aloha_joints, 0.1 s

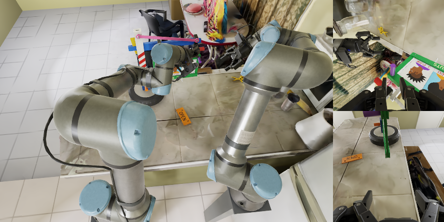R joints 61 -55 76 -83 -53 -127, 668 -333 156, -2 72 -69, 100 -1 -3, 86. L joints -109 -105 -106 -8 71 -226, 590 -136 293, 56 -55 -62, -6 72 -69, 29. Camera -155 49 945, 56 -3 -83, -9 -100 -3
[-1.905, -1.832, -1.852, -0.144, 1.234, -3.948, 0.34, 1.069, -0.966, 1.320, -1.447, -0.926, -2.222, 0.98]

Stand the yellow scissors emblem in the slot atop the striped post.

[-1.903, -1.833, -1.855, -0.144, 1.232, -3.949, 0.33, 1.071, -0.980, 1.358, -1.693, -1.165, -2.060, 0.99]
